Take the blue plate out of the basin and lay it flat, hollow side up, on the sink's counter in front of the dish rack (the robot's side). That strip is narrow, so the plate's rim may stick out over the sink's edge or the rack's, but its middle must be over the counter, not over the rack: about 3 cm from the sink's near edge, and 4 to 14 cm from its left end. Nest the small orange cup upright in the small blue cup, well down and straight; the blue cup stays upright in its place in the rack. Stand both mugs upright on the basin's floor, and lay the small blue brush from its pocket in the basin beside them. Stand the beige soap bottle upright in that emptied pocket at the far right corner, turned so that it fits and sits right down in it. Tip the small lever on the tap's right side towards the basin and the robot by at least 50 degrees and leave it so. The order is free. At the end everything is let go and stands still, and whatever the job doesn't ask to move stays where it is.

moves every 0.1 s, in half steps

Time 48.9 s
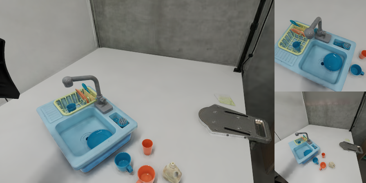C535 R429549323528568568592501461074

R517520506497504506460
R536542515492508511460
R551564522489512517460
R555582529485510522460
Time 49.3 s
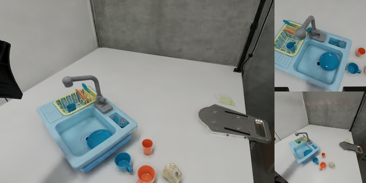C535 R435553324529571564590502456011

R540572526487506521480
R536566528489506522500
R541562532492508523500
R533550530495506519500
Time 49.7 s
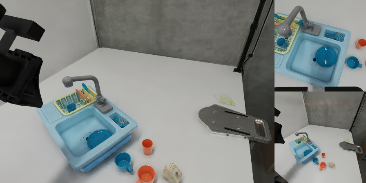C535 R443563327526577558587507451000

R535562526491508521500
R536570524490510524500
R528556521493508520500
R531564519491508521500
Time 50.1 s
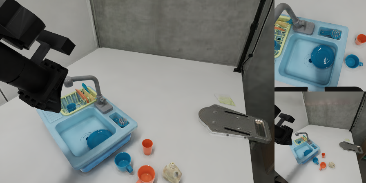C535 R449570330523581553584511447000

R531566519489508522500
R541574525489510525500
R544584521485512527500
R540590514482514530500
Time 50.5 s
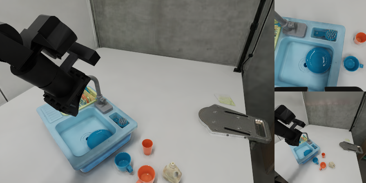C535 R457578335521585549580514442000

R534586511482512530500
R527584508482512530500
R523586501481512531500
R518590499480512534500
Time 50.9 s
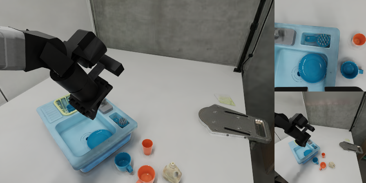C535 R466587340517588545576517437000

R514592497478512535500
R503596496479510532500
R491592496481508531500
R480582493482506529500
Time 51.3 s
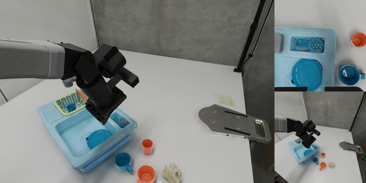C535 R472596343512591540571520433000

R473572492484506525500
R468564492487504521500
R464560493488504520500
R467560493489502517500
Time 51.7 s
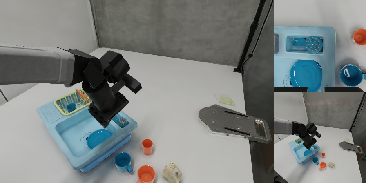C535 R471600343510592538569521431000

R468560495489502517500
R469560497491500517500
R468562500490500515500
R470560500492500514500
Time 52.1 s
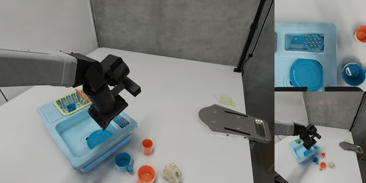C535 R470603344508593536568521430000

R473556501493502513500
R477550499493502513500
R479548496493502513500
R478548494492500511500
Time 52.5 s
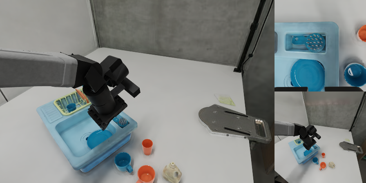C535 R469604345508593536568521430000

R478546494492500511500
R480546493492500511500
R480542493492500511500
R484528493496500509500
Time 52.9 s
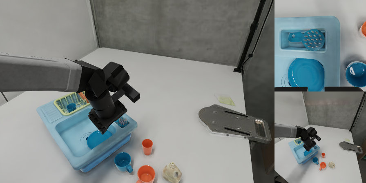C535 R468609344505594534567522429000

R488512495
R494500497
R496498497
R498496497
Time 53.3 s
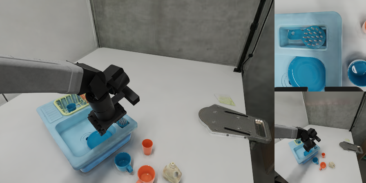C535 R467610344503594534567523429000

R498498497
R501496497
R503494501
R504492503
R504492503
R504492503
R504492503
R504492503
R504492503
R504492503
R504492503
R504492503
R504492503
R503494501
R490508515
R477524529
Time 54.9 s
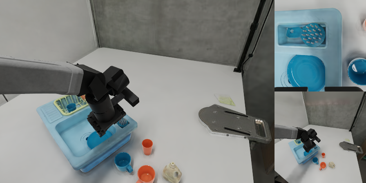C535 R466611344503594533566523429000

R465542544
R456560552499500498500
R467560535
R472576524491504500500
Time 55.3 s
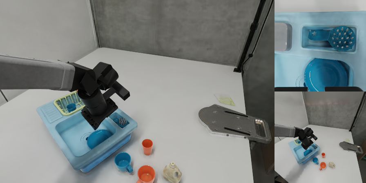C535 R459612353502593537569525432000

R481580515489506501500
R488578511491508500500
R494572510492508498500
R497562511494506497500
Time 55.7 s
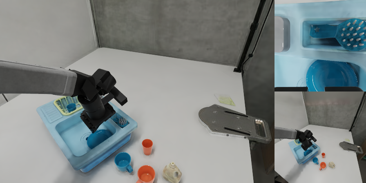C535 R456618355501594535567526431000

R497558511494504497500
R500554504494504497500
R503554501494504497500
R504552500494504497500
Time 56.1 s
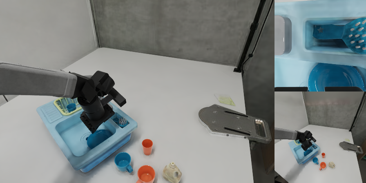C535 R455621357501593536567526431000

R504556500494504497500
R501562497492502498500
R498560497492502498500
R500552496492502498500
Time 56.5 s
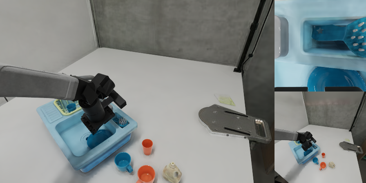C535 R455624357501593536567526431000

R503544496494504497500
R504542495494504497500
R503542494492504498500
R502542492492502498500
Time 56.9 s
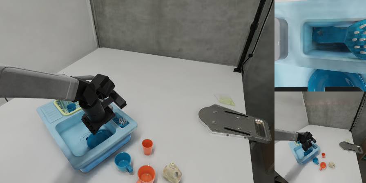C535 R455625357502593536567525430000

R501538490492502498500
R502522495
R503506501
R502496503
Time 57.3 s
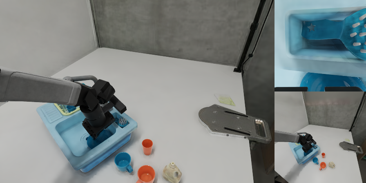C535 R455629356503595532566522429000

R502496503
R501496502
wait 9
R486500503505500504500
R472504507507500508500
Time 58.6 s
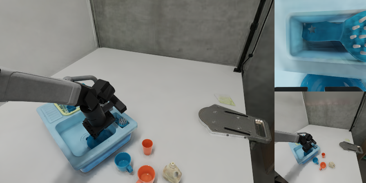C535 R455630357504594533566522429000

R457506510511500512500
R441506510514498517500
R429506512516496521500
R418508513518496524500
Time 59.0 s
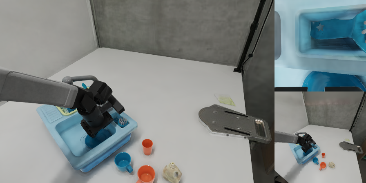C535 R452630359502592540565529430000

R413510512516496525500
R411510508517496527500
R412512506515496526500
R414514502513494527500
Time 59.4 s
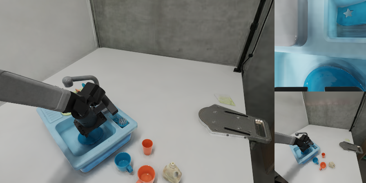C535 R444629363495587549563541434000

R412516498511494528500
R413518496511494528500
R413518491510494526500
R414520488507494526500
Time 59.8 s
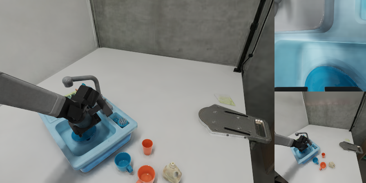C535 R436629367488580558559553439000

R430518481502496520500
R445516475495496516500
R458518470492496514500
R460518469491494512500
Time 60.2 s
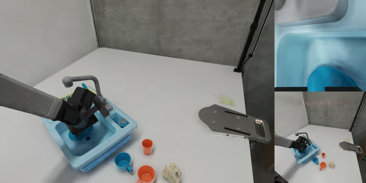C535 R433629368486578561558557441000

R464504468491494512500
R467492466490496510500
R471478464490496510500
R472464463490496510500
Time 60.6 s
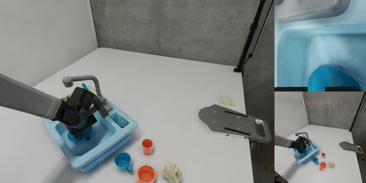C535 R432629367484578560557557441000

R480452463491496509500
R488440466493496508500
R513438454494496506500
R531442440491494505500
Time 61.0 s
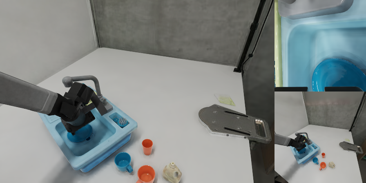C535 R431623365483580558557556440000

R551450426491494505500
R563452419490494503500
R543458437493492504500
R537452447497490502520
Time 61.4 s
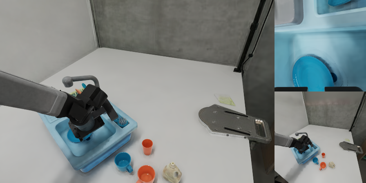C535 R442622355484583553555552435001

R531448457499488503520
R531444460501488502518
R522448470503490501500
R522452470503492501500
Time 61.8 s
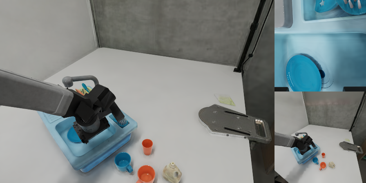C535 R447619350483584551556551435020

R517454472503492501500
R514454476503492501500
R515454478503494501500
R514454481504494503500
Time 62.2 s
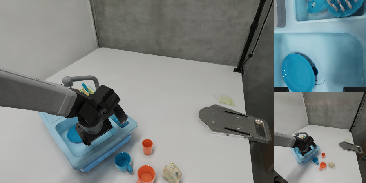C535 R450619347483585550557550435020

R514454483505494502500
R512456484505494502500
R512458484505494502500
R508458486505494502500
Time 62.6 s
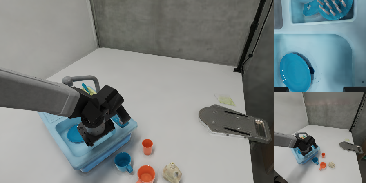C535 R452618345483585549557549435020

R506460490505494502500
R501462493505494502500
R499464494505496502500
R497464495505496502500
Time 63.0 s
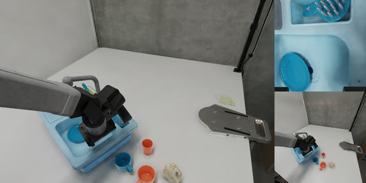C535 R453617345482585549558549435020

R497464495505496502500
R500466496505496502500
R501476497
R499490498
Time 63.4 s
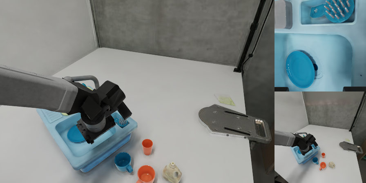C535 R453612344481584551559551437020

hold
R497504499
R498504501
R498504501
R500504500
R500504500
hold
R500504500
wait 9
R490516515
R480528530
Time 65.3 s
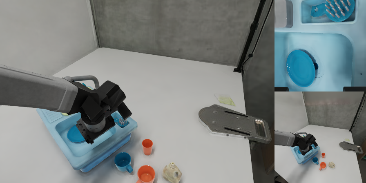C535 R453612344481584551559552438020

R474542544502500499500
R469554551
R478556539
R488558532498506501500
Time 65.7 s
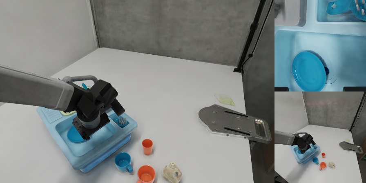C535 R447616351479583552561553441020

R498550529499508498500
R502546529499508498500
R503546526499508498500
R501546522497506499500
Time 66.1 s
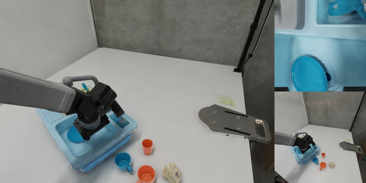C535 R446619354479582553560554440020

R502544520496506497500
R503542519496506497500
R505542518498506497500
R506540515496506497500
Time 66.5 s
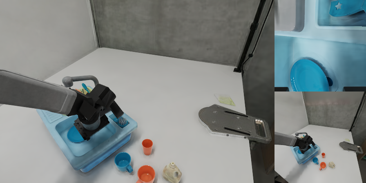C535 R445622355479582553560554441020

R507538512496504497500
R506536510496504497500
R505534509496504497500
R505532504496506497500
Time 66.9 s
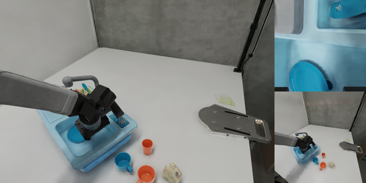C535 R446623356480582554560554441020

R505530504496506497500
R505530504495506498500
R503530501495504498500
R503530501495504498500
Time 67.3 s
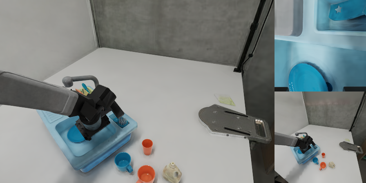C535 R446624357481582553560553440020

R500526500496504500500
R501516502
R504504503
R505498504
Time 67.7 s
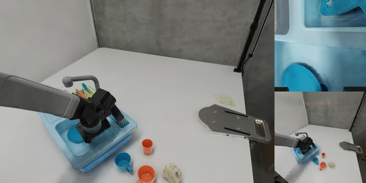C535 R446627356481583552559552438020

R505496504
R502498503
hold
hold
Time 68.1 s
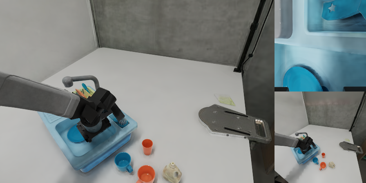C535 R446627357482583553559552439020

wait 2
R498504497
R497508495497500502500
R496512493
R495516491
R494516490495500503500
R494518490
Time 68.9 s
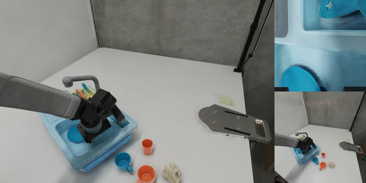C535 R446628357481583552559552438020

R494518490
R494518490495500503500
R495514491
R495512491
R500500500500500500500
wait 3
R498500501
R496500505
R494500506
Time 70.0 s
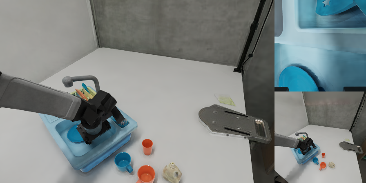C535 R446629357481584551559552438020

R494500506
R496500505
hold
R499500503500500500480
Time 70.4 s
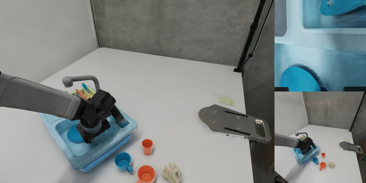C535 R445629357481584551559552438014

R498502501500500500480
R496500500500500500492
R494500501
R497484499
R498468497
R502446495502500503497
R504426491
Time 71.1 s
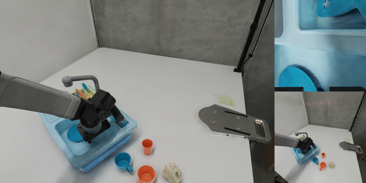C535 R445629357481584551559551437004

R512398480508498510497
R519372473514498513497
R532354466523498517497
R540352462528498517500
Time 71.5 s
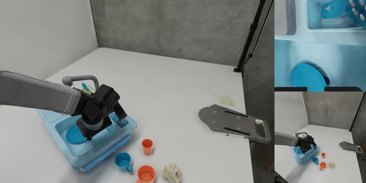C535 R448618354477581555554557438000

R525384468521496513500
R504420477515492510500
R500500500500500500500
R500500500500500500500
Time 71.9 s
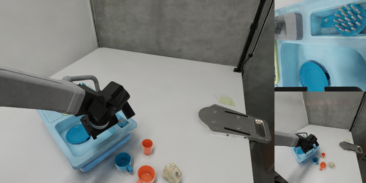C535 R453612352476577559551562441000

hold
R507498496
R507498496
R507498496
R508488493
R509478488
R509480479493498492520
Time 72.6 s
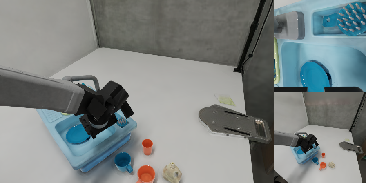C535 R452612352476577559551562441001

R510480472489498488520
R507480471487496489518
R505480472486496487500
R505478472487494484500
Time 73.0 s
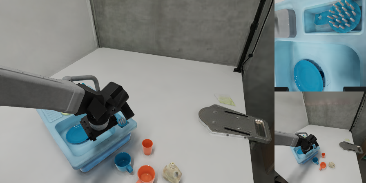C535 R453614349478581555553557437020

R505478472486494483500
R504476470486494483500
R503472473489494483500
R500468479493494488500
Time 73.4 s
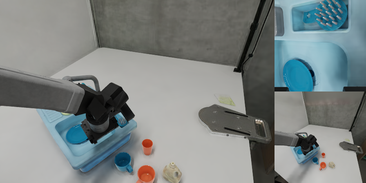C535 R455616346482585549557550434020

R497464486495494491500
R493462488498496492500
R494460490499496494500
R494460490499496494500
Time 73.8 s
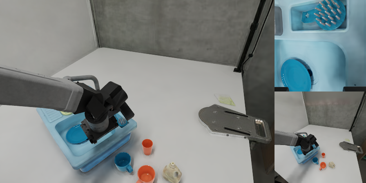C535 R455615346484586548558548434020

R492466490
R492480490
R491500489
R491512489496498505500
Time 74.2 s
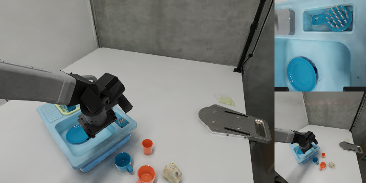C535 R455609346486586549561547436020

R493514492
R498510497
R500508500
R501508502
R501508502
R501508502
R501508502
R499508503
R499506503
R499508503
R499506503
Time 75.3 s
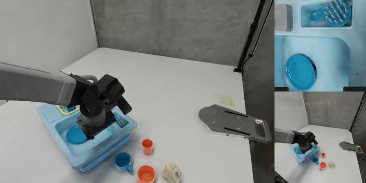C535 R454610345485587548560546435020

R499506503
R499502503
R502500503
R502498503
R502498503
R490512515
R480528525
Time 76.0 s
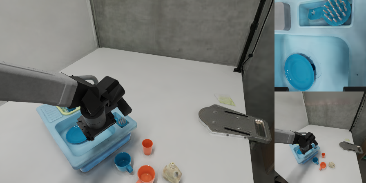C535 R454612345484587547560547435020

R471544534
R462552539502502499500
R472542527
R481536524502506499500
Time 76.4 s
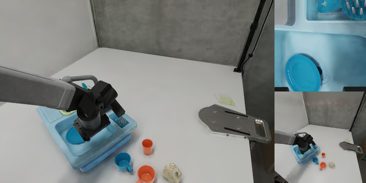C535 R447618350481586547562548438020

R494530522503508496500
R496530523503508496500
R498532517501508497500
R496530514498506497500
